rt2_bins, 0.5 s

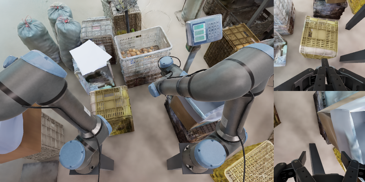R 426 -224 729, -18 -24 -96, 9 -97 22, 79. L 428 499 846, 2 -50 -86, -95 -28 14, 1. Camera -81 3 1733, 47 1 -88, -1 -100 -2

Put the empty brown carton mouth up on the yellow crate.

0 124 113 138 130 133 142 26 128 129 154 129 128 129 251
